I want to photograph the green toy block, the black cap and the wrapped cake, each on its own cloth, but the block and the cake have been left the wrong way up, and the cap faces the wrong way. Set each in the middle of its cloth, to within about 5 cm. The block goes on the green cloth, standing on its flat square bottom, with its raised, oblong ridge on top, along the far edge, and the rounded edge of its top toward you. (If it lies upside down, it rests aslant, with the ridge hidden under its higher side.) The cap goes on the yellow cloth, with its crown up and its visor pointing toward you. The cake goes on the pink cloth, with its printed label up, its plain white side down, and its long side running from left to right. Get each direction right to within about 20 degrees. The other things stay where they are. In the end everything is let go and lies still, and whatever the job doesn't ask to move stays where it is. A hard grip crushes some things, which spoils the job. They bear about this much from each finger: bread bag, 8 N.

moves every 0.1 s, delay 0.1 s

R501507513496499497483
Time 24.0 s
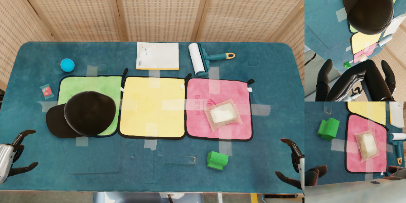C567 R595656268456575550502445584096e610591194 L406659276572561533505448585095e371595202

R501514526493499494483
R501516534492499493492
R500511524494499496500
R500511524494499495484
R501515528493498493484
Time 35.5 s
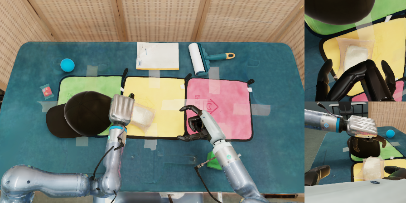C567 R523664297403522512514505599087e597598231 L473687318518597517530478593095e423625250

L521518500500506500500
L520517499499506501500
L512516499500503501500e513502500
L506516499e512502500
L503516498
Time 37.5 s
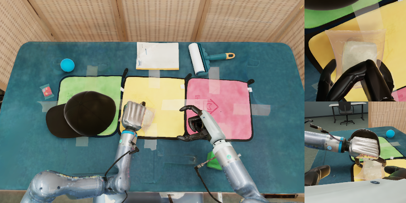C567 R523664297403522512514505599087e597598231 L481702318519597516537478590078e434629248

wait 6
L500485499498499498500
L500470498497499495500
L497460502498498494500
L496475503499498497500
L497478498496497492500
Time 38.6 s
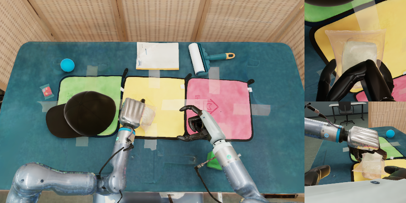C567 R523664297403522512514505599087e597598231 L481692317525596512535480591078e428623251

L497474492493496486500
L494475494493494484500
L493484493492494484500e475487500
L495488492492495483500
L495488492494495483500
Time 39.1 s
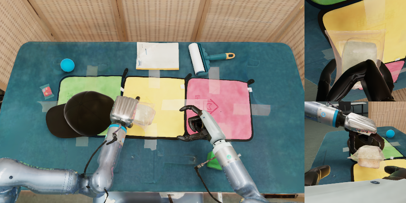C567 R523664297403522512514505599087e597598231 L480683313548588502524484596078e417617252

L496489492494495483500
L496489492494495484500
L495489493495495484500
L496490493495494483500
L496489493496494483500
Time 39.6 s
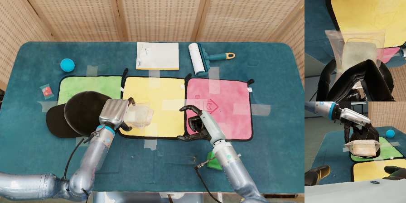C567 R523664297403522512514505599088e597599232 L479677308572570499511490599078e405616247

L496489493497494483500
R490496499 L496490493497494483500
R479493499 L496490492497494483500
R471490500 L496489492498494483500
R473491500 L496489492499494483500
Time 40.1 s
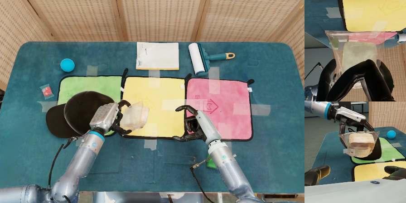C567 R518663296403522512514506599088e595599234 L477672304590544504498495600078e396621238

R475492500 L498490492499494484500
R478493500 L499492493499495486500
R482494500 L500493495500496489500
R486495500 L504495497500496492500
R489496500 L508496498500497493500
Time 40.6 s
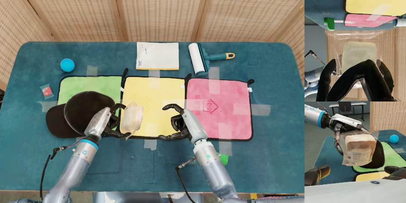C567 R507659296403522512514506599088e589602240 L476668300597521512488499599078e392627227

R491497500 L508496498500498494500
R492498500 L506498499500498496500e505505500
R493498500 L506498499500498496500
R493497500501500501500 L507498499500498496500
R493497500 L507498499500498496500
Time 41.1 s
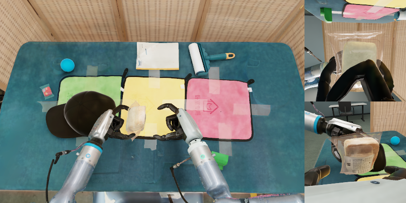C567 R504658296403521512514506599088e586603242 L480667299598512515485500599078e394631226

R495498500 L503500500
R497499500
R499500500
hold
hold
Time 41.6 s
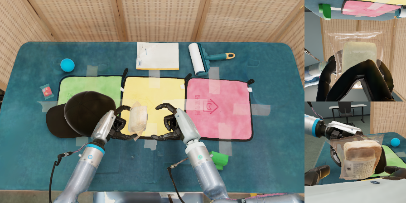C567 R502658296403520513514505599088e585605243 L482667299598509516484501599078e395632225

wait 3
R488503502
R479505503499501499500
R479504501
R483503502
R486503503
R486502501
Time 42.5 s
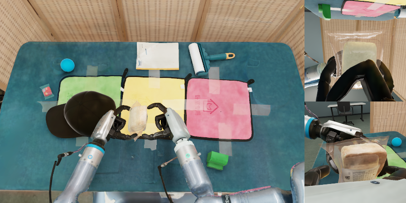C567 R494660297403522513515506599088e578608247 L482667299598509516483501599078e396632225

R491502501
R493502501
R493501502
R492501501
R493501501
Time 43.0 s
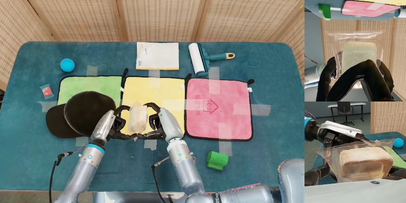C567 R489661298403522513515506599088e574610248 L482667299598509516483501599078e396632225

R493502501
R495501501
R498500500
hold
R500500500500500500481
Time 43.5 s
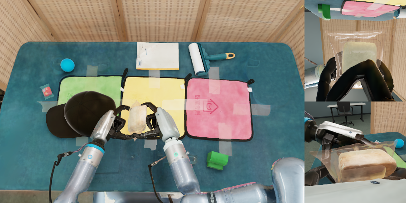C567 R487661298403522513515506599088e571611249 L481667299598509517483501599078e396632225

R500500500500500500481
R499500500500500500492
hold
hold
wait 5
L501500500500500500520
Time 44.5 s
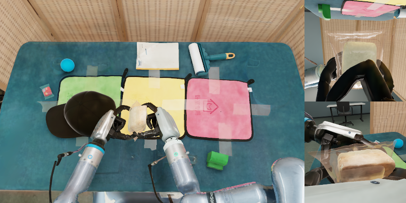C567 R487661298403522514515506599077e571612249 L481667299598509517483501599078e396632225

L501500500500500500520
L500500500500500500510
R502499501
R502500501
R502500502
R502500502 L485498498
R502500501 L470497495
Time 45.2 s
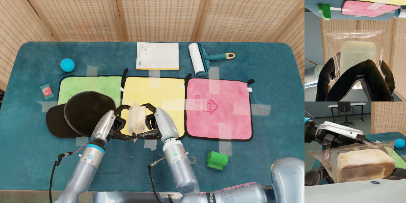C567 R487661298403522513515506599077e571611249 L481666299598508516484501599087e395631224

L461499494
R516500502500500496500 L469500500499502505500
R530500504500499492500 L477500507499505509500
R539501506501500490500 L480497511499506511500
R526501503500500494500 L487499507499504507500
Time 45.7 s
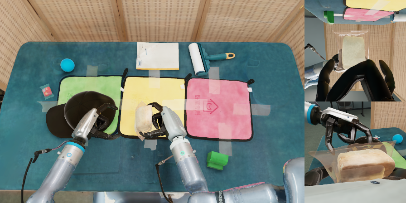C567 R494661299405528512514505599077e576607248 L466665300598517513487500599087e384620222

R524505505500499491500 L485499509499505508500
R528509507500498487500 L480501511498507512500
R528507509500500488500 L478499513500506511500
R525509510501500486500 L478500513500506512500
R527512511501499483500 L473502515499508515500e499459513
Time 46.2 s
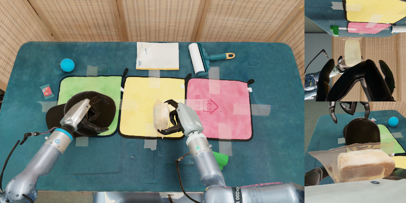C567 R508664302412546512514502599077e581598247 L457665305594534503497500600087e380604227

R519508508500499489500 L480500511500505510500
R519507509500500488500 L480502510500506510500
R524511510501499483500 L475505513500508514500
R530512514501500481500 L466504520501508518500
R530512513501500481500 L469505517501509517500
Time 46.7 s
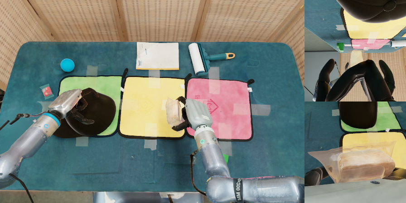C567 R520670306428568511512497599077e579591249 L445666313583555492509500600087e380591232

R528512513501500481500 L469506517502510517500
R528513512501501481500 L469508517503510517500
R516507507501501489500 L482505510502505510500
R515508506501500489500 L482506509502505509500
R522510509501500484500 L475508513503508513500
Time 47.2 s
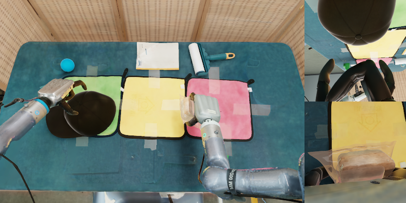C567 R533676312450586512511492599077e574589252 L432668321565574485523499597087e382586234

R516507507501501489500 L479506511502505510500
R515508507501501489500 L481508509502505510500
R522511509501501485500 L476510513503508513500
R517508507501501489500 L481507511503505509500
R515508507501501489500 L481509509503505508500
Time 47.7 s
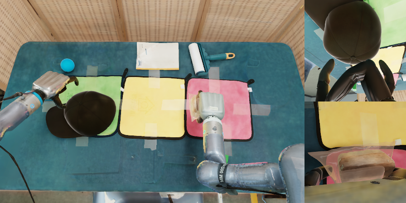C567 R544680316472595514510488599077e568592254 L420671327546587484534500594087e383591235

R520510509501501485500 L476513512504507512500
R517508507501501489500 L477511510503504509500
R516509506501501489500 L481513510503505508500
R521510509501502485500 L477517513505507510500
R517509507501502488500 L479517509504504508500
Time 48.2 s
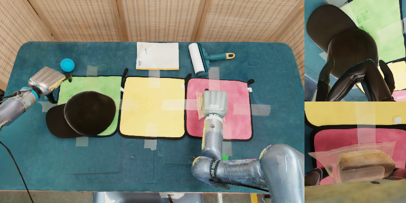C567 R553685320495599516509484598077e563597256 L410676334527595487545500589087e383603233

R518511507501502488500 L488524504504504507500
R524513509501502485500 L492531504506507510500
R518511506500502489500 L496528500503504506500
R513516505500501490500 L500513499
R515519506501501489500
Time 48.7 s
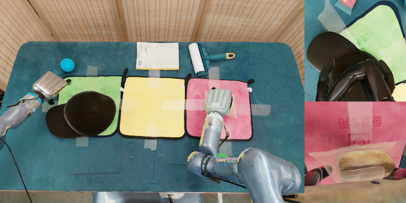C567 R564689325517597518508480598077e557606255 L404688337512599493552500585087e390621230

R513522502500501491500
R507515499499501495500 L502501499
R504513499500501497500
R503512501500501497500
R502514499499501497500
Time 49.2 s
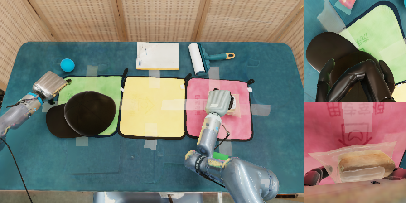C567 R569696326529594519508478597077e553616252 L404688337512599493552500585087e390622231

R501511499500500498500
R502510498
R501509499500500498500
R500508499
R499509498
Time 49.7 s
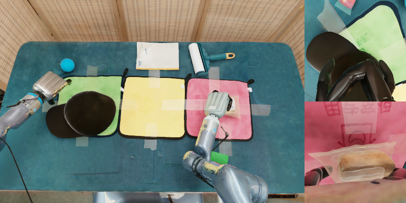C567 R569701327532593519507478597077e550623249 L404688337512599493552500585087e390622231

R500508499
R500505500
R500502499
hold
hold
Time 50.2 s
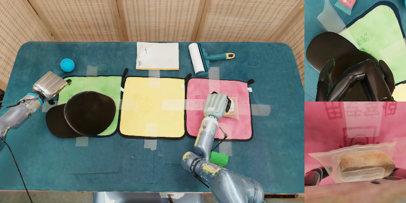C567 R569704326532593518507478597077e549625248 L404688337512599493552500585087e390622230

hold
hold
R501499500500501499522 L504511496500499499500
R500500500500501499522 L508522492499498499500
R499501500500500500510 L514522489
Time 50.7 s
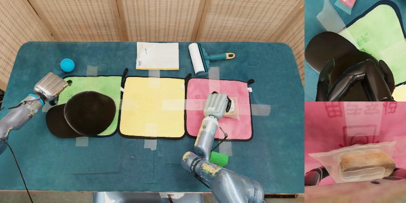C567 R570703326533592518507478597083e549625248 L405691336512599493552500586088e390623230

R498502500 L515515490
R495486497499498501500 L514507492
R492471494499496501500 L511503492
R493459497501495500500 L509499493500499500500
R498471500502497500500 L504499496
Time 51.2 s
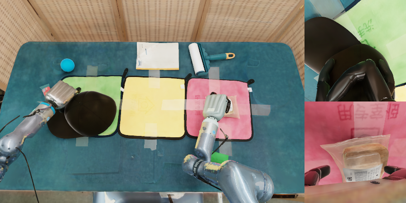C567 R567698323531593517504481598087e552617252 L412696331514599492550500586088e390624228

R497477492500492501500 L509499493498495497500
R494476482498486503500 L516499487496489493500
R498477487499489501500 L513499489498493496500
R502486487499489501500 L513500489497491495500
R500495479497484503500 L520500486496487491500
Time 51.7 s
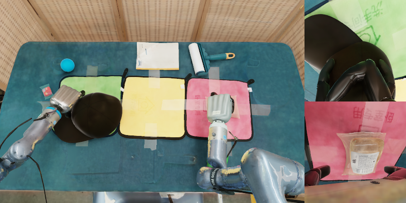C567 R564686317524595521488482598087e561603255 L419696326523597490540500592088e387614232

R503496475496482502500 L528500485496485488500
R503495477497482501500 L527500486497484488500
R501496477496482502500e527486491 L528500488497485488500
R501496476496482502500e526486490 L531500488498485488500
R502497477496482501500 L531500490499485487500
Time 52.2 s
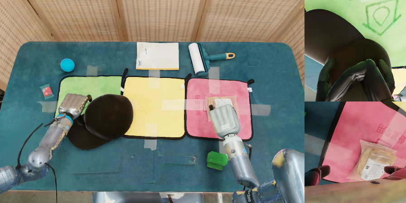C567 R563684305512597520459486590087e572595253 L431696319544589493514500599088e390613237

R502498476495481501500 L533500492499485487500
R501497476495481501500 L532499495500485487500
R502497477495481500500 L534499495501485487500
R501498476495481500500 L533500497502485487500
R501497476495481499500 L534500499502485488500
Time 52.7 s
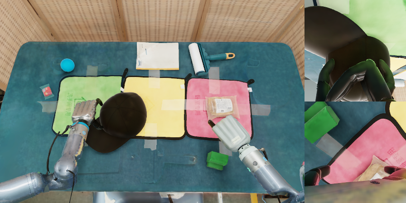C567 R563683293503599514432492573087e580589249 L447697315564576508487500599088e399624238

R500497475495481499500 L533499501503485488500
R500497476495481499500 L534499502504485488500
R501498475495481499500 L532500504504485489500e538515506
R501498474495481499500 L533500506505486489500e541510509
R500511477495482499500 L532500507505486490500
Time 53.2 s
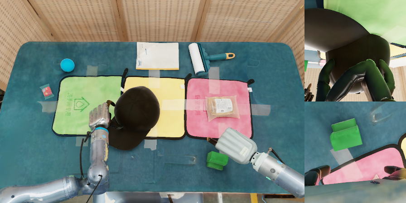C567 R563681281500600505412498548087e582587247 L464697316574559532460501592088e417635239

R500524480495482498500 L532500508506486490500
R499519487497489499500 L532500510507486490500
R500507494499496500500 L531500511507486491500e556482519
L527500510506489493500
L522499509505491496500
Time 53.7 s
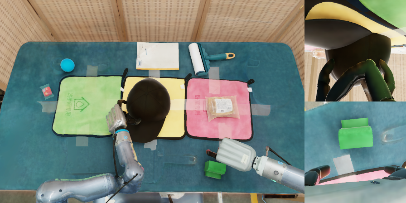C567 R563686275501600500405501530087e583592247 L478697320572539558437501578088e440634242

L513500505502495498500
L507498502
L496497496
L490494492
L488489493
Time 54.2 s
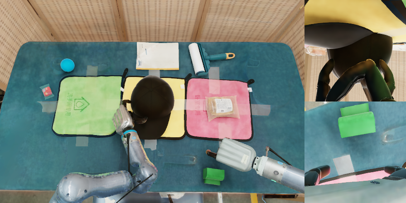C567 R563687274501600500405501530087e583592247 L482697320569535563433501574088e452626247

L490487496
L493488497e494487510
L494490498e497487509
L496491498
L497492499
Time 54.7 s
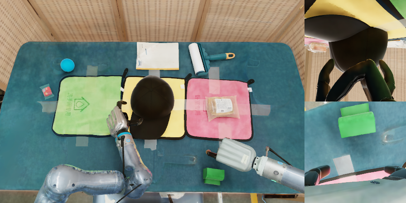C567 R563687274501600500405501530087e583592247 L478692318569536563432501574088e446623251

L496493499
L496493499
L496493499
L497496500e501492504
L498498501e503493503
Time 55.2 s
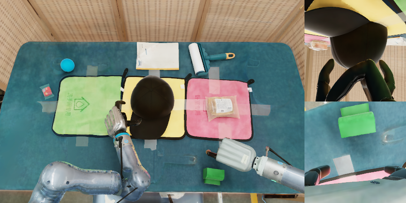C567 R563687274501600500405501530087e583592247 L477689317569535563432501574088e445621252

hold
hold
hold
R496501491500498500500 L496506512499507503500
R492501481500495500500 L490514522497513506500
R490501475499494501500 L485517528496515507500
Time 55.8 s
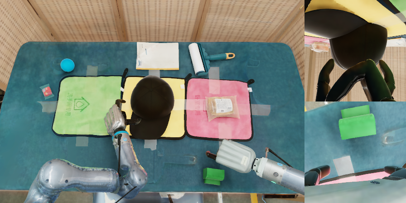C567 R562687272501600500404501528087e583592247 L476691319572539558437500578088e444619254

R490500476500494501500 L487517527495515507500
R491500476500494501500 L497513522497509504500
R490500476499494501500 L507509517499504501500
R494500486499496500500 L518506509
R498500496 L522503505
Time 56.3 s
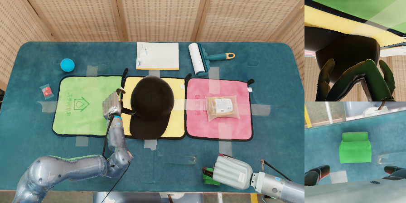C567 R558687261500600500402500517087e583593247 L474697331577547543451499587088e440617255

L524501504
L524501504
L509495496
L495491489
L487491493
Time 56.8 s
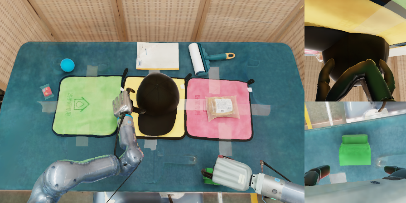C567 R557687260500600500401500517087e583593247 L483696330578547542452501588088e446618253

L489490496
L494490496
L494491498e497490505
L494493498e498491504
L496493498
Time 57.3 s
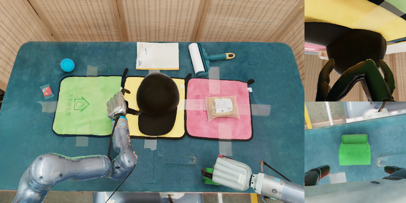C567 R557687260500600500401500516087e583593247 L479692328578547543452501588088e441613256

L497493498
L496493498
L496494499
L496497500
L498499500
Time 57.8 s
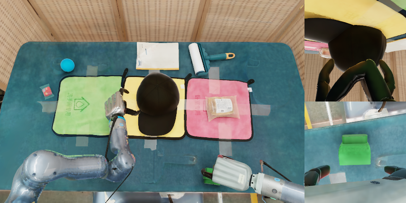C567 R557687260500600500401500517087e583593247 L478689327578547542452500588088e440610258

hold
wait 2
R499511500
R499520500500501501500
R499522498
R500517498
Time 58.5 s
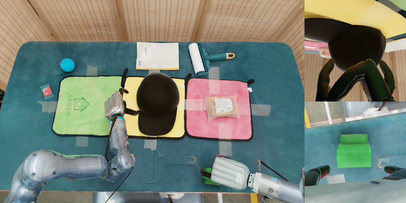C567 R557692261500600500401500517087e583597246 L478689327577547543452500588088e439610258

R499514499
R499512499
R500510499
R500508499
R500508498
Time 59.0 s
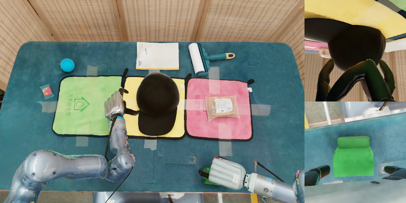C567 R557698261500600500401500517087e583603245 L478689327577547543452500588088e439610258

R500508498
R500508499
R499505499500500500460
R499502499500500500460
R500501499500500500460
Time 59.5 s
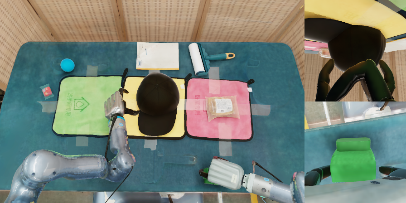C567 R557701261500600500401500517069e583605244 L478689327577547543452500588088e439610258

R500501499500501500460
R500501499500501500460
R500501499500500500460
hold
hold
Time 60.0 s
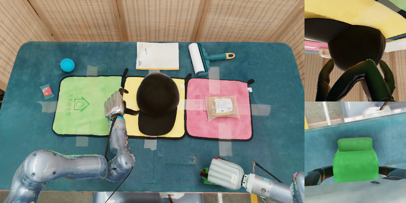C567 R557701261500600500402500517064e583604244 L478689327577547543452500588088e439610258

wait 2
R496478503500503503490 L492486490498496495496
R491456507499505505490 L485471480497493491500
R483456519501506507490 L487474484497492490461
R478470523502506507490 L496486488497493491462
R475478523501507508490 L501492489496494491485
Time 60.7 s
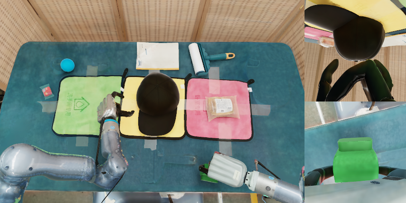C567 R552688264493600499403493525064e582596247 L474681321578539548445510583060e432604260

R485486516501504505490 L501495494498496494500
R484488517502504505490 L501495495498496494500
R478487520501507507490 L502494492497495492500
R472484526502508509490 L502493491497494491500
R482490517501505506490 L501496495498496495500
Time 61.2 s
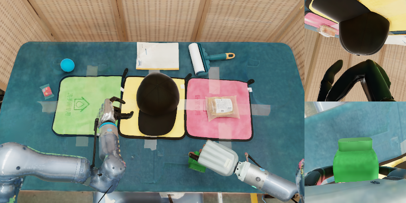C567 R542682273482598502408482535064e580593249 L474678317579531553440522577050e428603260

R482491516501505506490 L501496494498496494500
R477489520502506507490 L502494493497495492500
R471485524502507509490 L502494492496494491500
R481490516501505506490 L501496495498496494500
R482490516502505506490e499500501 L501496494498496494500
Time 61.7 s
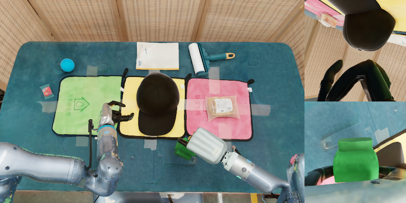C567 R532677282471595506415471544064e577594251 L475675313578524558437533570050e425602259

R477488520503507507490e498502501 L502495493497495492500
R473485523503508509490 L502494492497494491500
R482491515502505506490 L501496495498496495500
R482490516503505506490 L501496495498496495500
R477488520503507507490 L502494494497495492500
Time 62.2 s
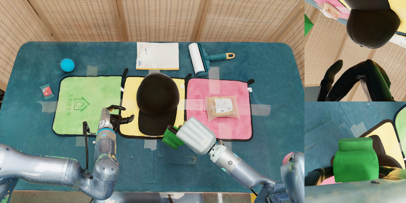C567 R522673291461591513424460551064e575595251 L476673310575518564436544563050e423603259

R472485523504508509490 L502494492496494491500
R482490515502505506490 L501496495498496494500
R482490515503504505490 L501496494498496494500e494506497
R477487521504506506490 L501495493497494492500
R472485522505507508490 L503494491497494491500
